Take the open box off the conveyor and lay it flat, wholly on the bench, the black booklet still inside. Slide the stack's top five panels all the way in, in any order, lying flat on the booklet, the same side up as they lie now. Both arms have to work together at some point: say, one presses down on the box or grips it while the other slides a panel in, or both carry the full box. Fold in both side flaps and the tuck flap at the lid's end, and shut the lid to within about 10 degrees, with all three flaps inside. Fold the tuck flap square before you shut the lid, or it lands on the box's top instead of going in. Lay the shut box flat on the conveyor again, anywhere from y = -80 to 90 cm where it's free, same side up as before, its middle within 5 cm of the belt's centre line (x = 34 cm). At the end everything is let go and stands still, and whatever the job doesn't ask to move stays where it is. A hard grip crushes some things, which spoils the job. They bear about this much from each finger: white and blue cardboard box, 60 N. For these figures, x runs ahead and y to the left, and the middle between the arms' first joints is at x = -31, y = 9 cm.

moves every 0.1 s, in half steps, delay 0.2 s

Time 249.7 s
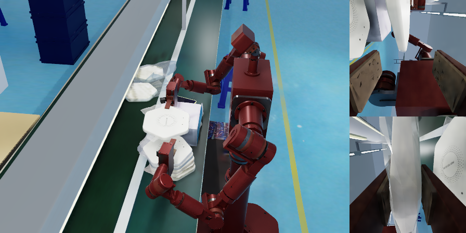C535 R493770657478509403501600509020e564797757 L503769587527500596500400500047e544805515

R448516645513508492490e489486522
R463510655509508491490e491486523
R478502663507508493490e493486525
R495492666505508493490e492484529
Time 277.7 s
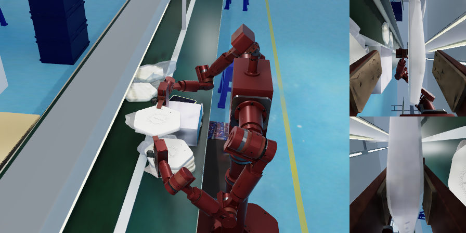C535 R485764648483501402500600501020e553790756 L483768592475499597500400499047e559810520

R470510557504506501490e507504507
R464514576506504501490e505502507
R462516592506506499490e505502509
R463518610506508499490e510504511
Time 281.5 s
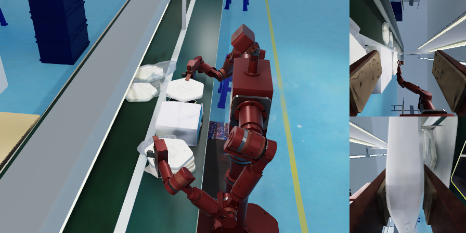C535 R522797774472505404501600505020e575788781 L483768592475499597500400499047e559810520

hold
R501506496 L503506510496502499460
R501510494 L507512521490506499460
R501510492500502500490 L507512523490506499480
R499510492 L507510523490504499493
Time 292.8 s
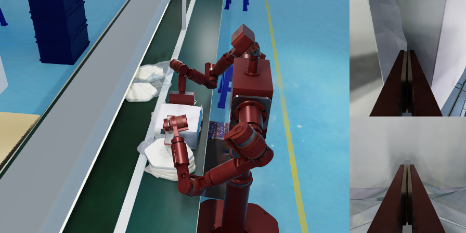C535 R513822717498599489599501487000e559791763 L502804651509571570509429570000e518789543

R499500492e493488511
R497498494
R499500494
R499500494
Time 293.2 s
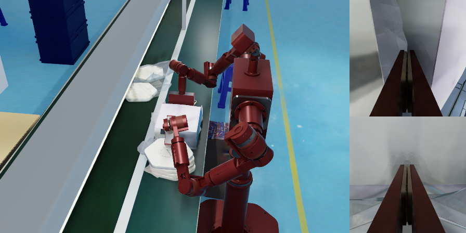C535 R513822716498599489599501487000e558790763 L502804651509571570509429570000e518789542

R499500492
R499500492
R499500494e493490509
R499500494e493488509
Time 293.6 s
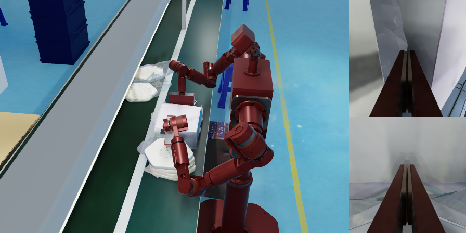C535 R513822715498599489599501487000e558790763 L502804651509571570509429570000e518789542

R497500496
R499500496
hold
hold
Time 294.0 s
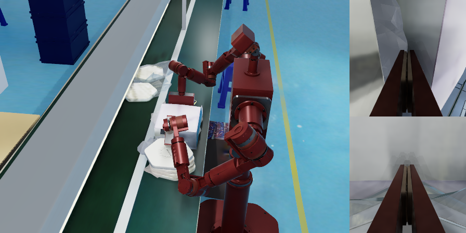C535 R513822715498599489599501487000e557789764 L502804651509571570509429570000e518789542

hold
R509496505500500498540
R518490510500502498540
R520490515499502496540
R521490517499500496534
R520490515499500496517
R520490515e506486525
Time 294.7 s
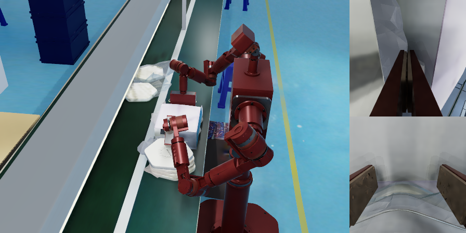C535 R517820716500599488599498486063e558788766 L502804651509571570509429570000e518789542

R518492514e504484526
R518492514501500496500
R518490516
R520490515499500496500
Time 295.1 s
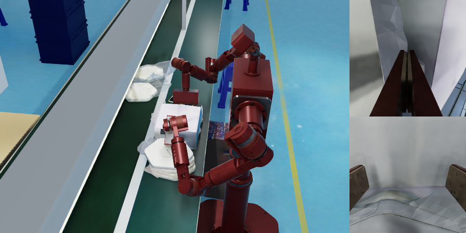C535 R521819719503599488599495486074e560787770 L502804651509571570509429570000e518789542

R522490515
R520490515499500496500e510482529
R520490515e508478531
R516492516500500498500
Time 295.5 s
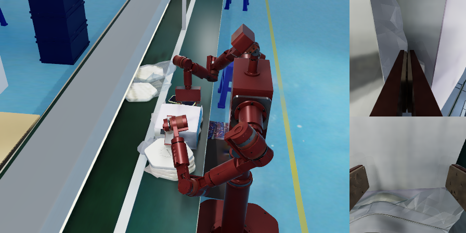C535 R525816722505599487599493486074e561785773 L502804651509571570509429570000e518789542

R521494507499500496500
R527496502
R527498502499500496500
R529498506e506432556
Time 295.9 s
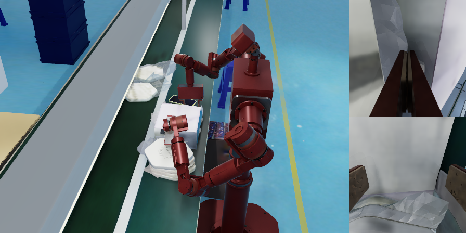C535 R529815724507599487599491486074e563782777 L502804651509571570509429570000e518789542

R529496502499500496500
R527496506501500496500e504432542
R518498501
R497498494
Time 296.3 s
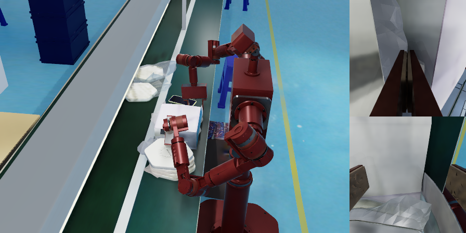C535 R536814725511599487598487486074e564766790 L502804651509571570509429570000e518789542

R484498486
R481498480498500502500
R479500481501500504500
R479500481501500504500
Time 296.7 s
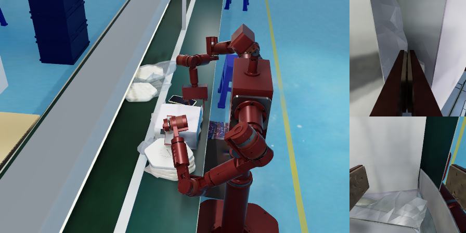C535 R536814722511598486598487487074e562762791 L502804651509571570509429570000e518789542

R483500482
R484500484501500504500
R481500482
R479500481500500502500
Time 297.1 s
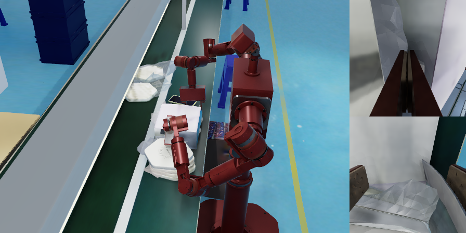C535 R532814718508599486599490487074e558763788 L502804651509571570509429570000e518789542

R479500481501500504500e480496485
R481500480e480496487
R482500484
R482500501500500502500
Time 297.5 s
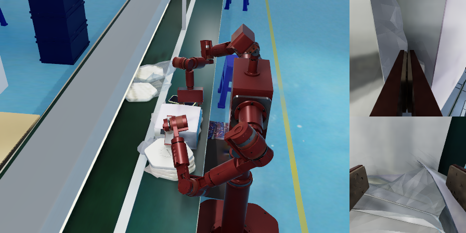C535 R527814715506599487599492486074e554764784 L502804651509571570509429570000e518789542

R480500513
R478498515500500502500
R478498517
R478500519500502502500
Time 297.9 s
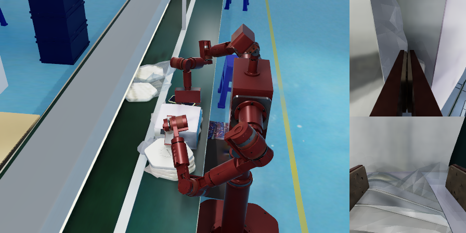C535 R524814715505599487599493487074e552764783 L502804651509571570509429570000e518789542

R478500517
R484500514500500502500
R484500514
R480500517500500502500
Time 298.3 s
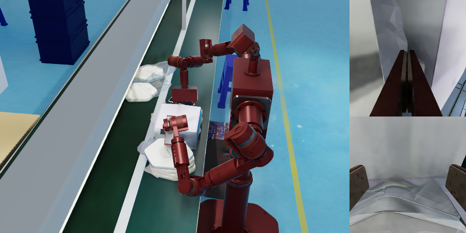C535 R519814718504599488599494486074e553762785 L502804651509571570509429570000e518789542

R478500517
R478500517500500502500
R478500517
R478500519500500502500
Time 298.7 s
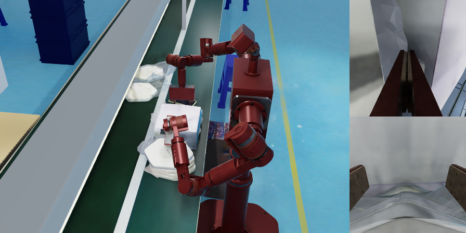C535 R515814722503599488599496486074e554761786 L502804651509571570509429570000e518789542

R482500515
R482500515
R480500517500500502500
R478498517
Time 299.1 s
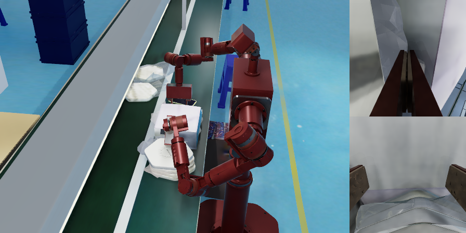C535 R511814725502599488599497486074e554760787 L502804651509571570509429570000e518789542

R478500517500500502500
R478500517
R478500517500500502500
R482500513
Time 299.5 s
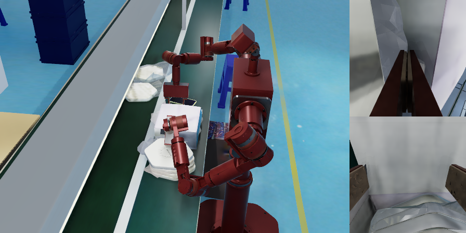C535 R506814729500599488599498486074e554760787 L502804651509571570509429570000e518789542

R481500509
R475500506
R472498504
R473498506
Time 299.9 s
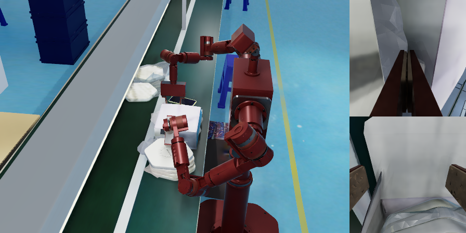C535 R501814732500599488599499486074e553759787 L502804651509571570509429570000e518789542

R473500506500500502500
R474500504
R480500503
R495500491
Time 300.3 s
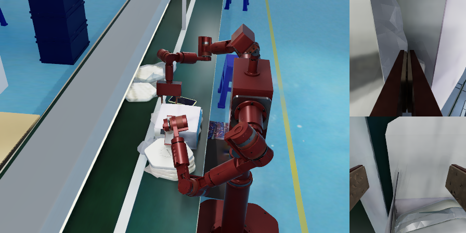C535 R495814733499599488599499486074e551759785 L502804651509571570509429570000e518789542

R509500479
R513500476
R513500476
R513500476
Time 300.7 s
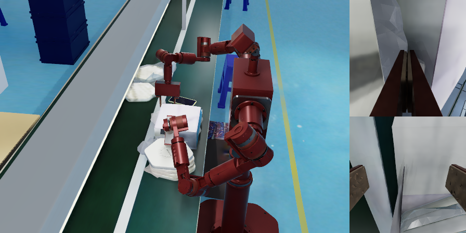C535 R494814731498599488599500485074e549759783 L502804651509571570509429570000e518789542

R513500476
R510500482
R510500482
R511500476
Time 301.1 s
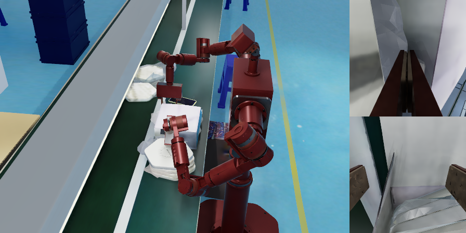C535 R497813726498599488599500486074e548760782 L502804651509571570509429570000e518789542

R513500474
R513500476
R513500476
R513500476
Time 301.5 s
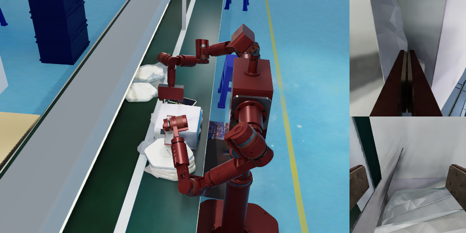C535 R499813721498599488599500485074e547761780 L502804651509571570509429570000e518789542

R510502482
R506502503500500500460e506510499
R507502521502500500460e514508510
R508504527502500500460
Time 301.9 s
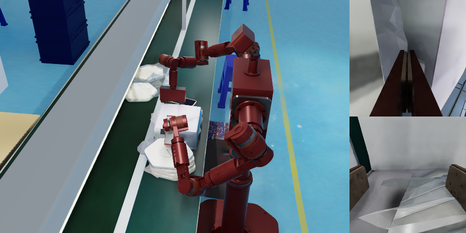C535 R501814717498599488599500486061e546762779 L502804651509571570509429570000e518789542

R508504527500500500463
R510504527502500500485
R508502527
R508504527
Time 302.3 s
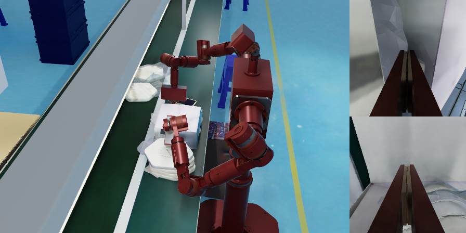C535 R503814722498599489599500486000e549763781 L502804651509571570509429570000e518789542

R508504525
R506504525502500500500
R504504528504500499500
R502506528
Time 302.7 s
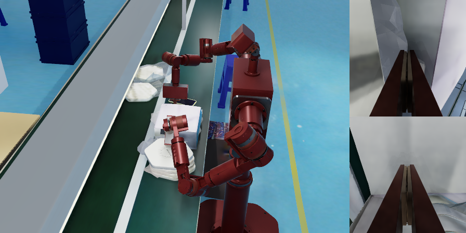C535 R505815728499600490599500486000e553762785 L502804651509571570509429570000e518789542

R502506528504502499500
R504506528
R504506528504500499500
R502504528
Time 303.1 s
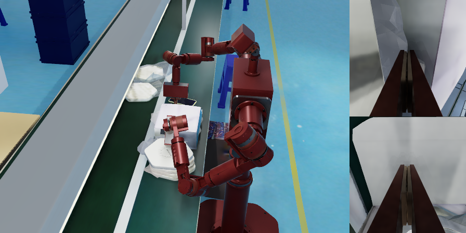C535 R506816734499600493599500486000e556761788 L502804651509571570509429570000e518789542

R502504526504500499500
R504506528
R504506528504500499500
R502506528
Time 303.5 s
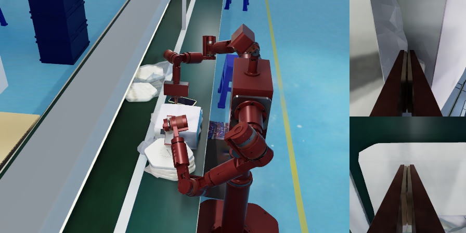C535 R506817739499600495599501486000e558759790 L502804651509571570509429570000e518789542

R502506526502500500500
R504504526504500499500
R503504524
R501504520
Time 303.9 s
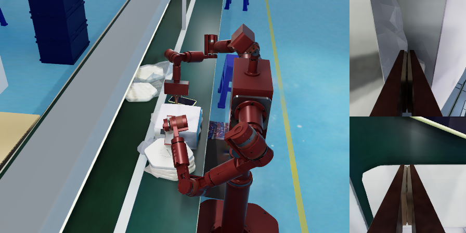C535 R507818745499600498599501486000e561758792 L502804651509571570509429570000e518789542

R502504518502500500500
R502504518
R500502516502500500500
R501506508
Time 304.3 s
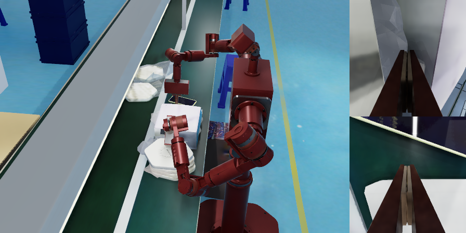C535 R507819750499600499599501486000e563757794 L502804651509571570509429570000e518789542

R500512502
R500512500
R500510500
R500510500
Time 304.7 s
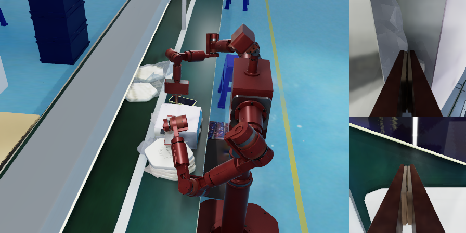C535 R507821751499600500599501486000e564757794 L502804651509571570509429570000e518789542

R500508500
R500506500
R500506500
R500506500
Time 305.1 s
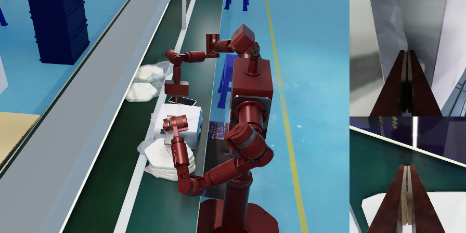C535 R507823752499600500599501486000e564758794 L502804651509571570509429570000e518789542

R500506500
R500506500
R500506500
R500506500
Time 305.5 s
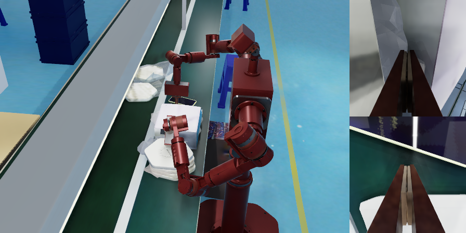C535 R507824752499600500599501486000e564759794 L502804651509571570509429570000e518789542

R500504500
R502504500
R500504500
R500504500
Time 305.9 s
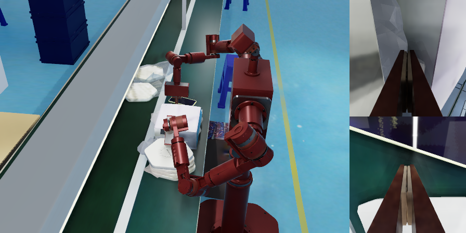C535 R507825752499600500599501486000e564759794 L502804651509571570509429570000e518789542

R500506500
R500506500
R500504500
hold
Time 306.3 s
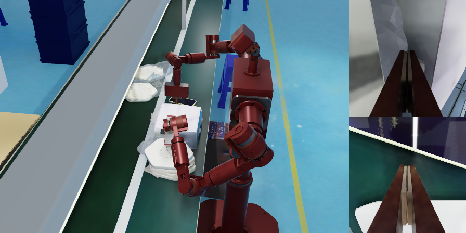C535 R507826752499600500599501486000e565759794 L502804651509571570509429570000e518789542

hold
hold
hold
R500502500
R500504500
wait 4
R500502500
R500504500
R500504500
hold
hold
hold
R500498500
R500496500
R499498496
R499500490
R498500488
R498500488
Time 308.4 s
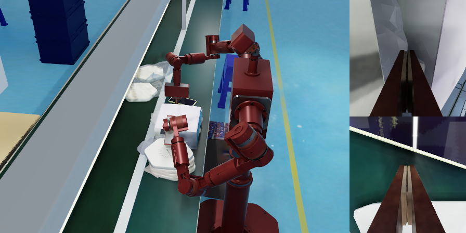C535 R507826751499600501599501486000e564760794 L502804651509571570509429570000e518789542

R498500488
R498500488
R499500490
R498500488
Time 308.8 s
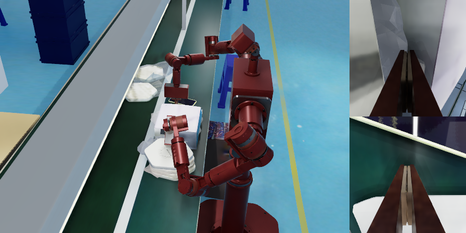C535 R507826749500600501599501486000e563760792 L502804651509571570509429570000e518789542

R499496490
R499492492
R499490492
R499488492
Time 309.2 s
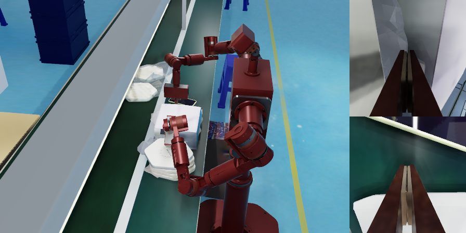C535 R507826749500600502599500485000e562761792 L502804650509571570509429570000e518789542

R499490490
R498490488
R498498486
R498504486
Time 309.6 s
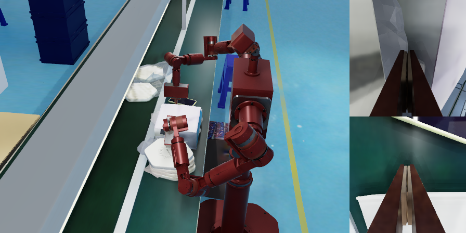C535 R506824746500600501599500485000e561760791 L502804650509571570509429570000e518789542

R498504488
R499504490
R499504490
R499504490
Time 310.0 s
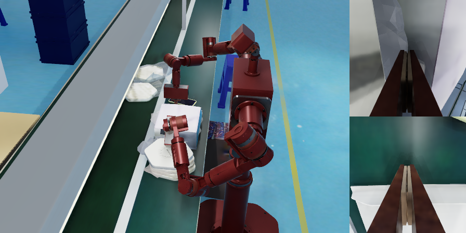C535 R506824743500600500599500486000e559761790 L502804650509571570509429570000e518789542

R499490492
R499476494
R499478494
R499478492
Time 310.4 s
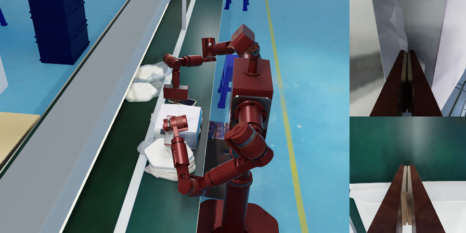C535 R506823742500600501599500485000e558762789 L502804650509571570509429570000e518789542

R499476490
R499480492
R499480490
R496476486
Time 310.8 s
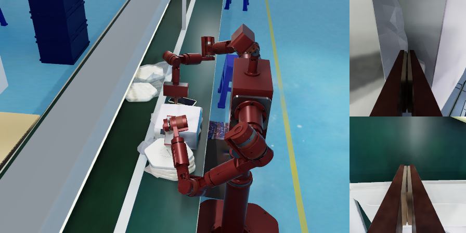C535 R506818741500600501599500485000e556760788 L502804650509571570509429570000e518789542

R498476486
R499486492
R497498496e497508494
Re499510494
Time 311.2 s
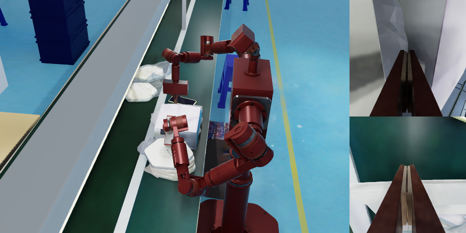C535 R506814739500600502599500485000e554759787 L502804650509571570509429570000e518789542

hold
hold
hold
hold
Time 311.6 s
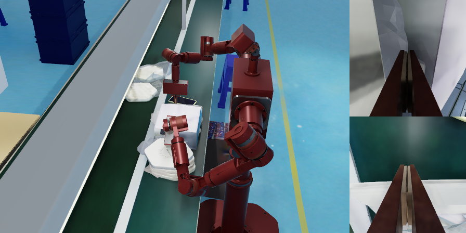C535 R506814739500600501599500485000e554760787 L502804650509571570509429570000e518789542

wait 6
R508500501
R517500504
R519500505
R519500507498500500500
R515500506
R513500506
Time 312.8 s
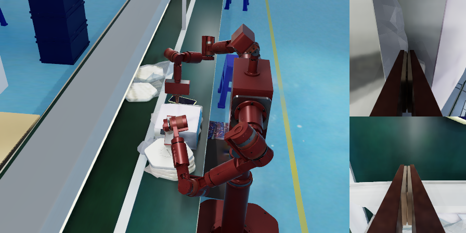C535 R508813739499600500599501486000e556759788 L502804650509571570509429570000e518789542

R511500505
R510502503
R510502503498500500500
R509500505
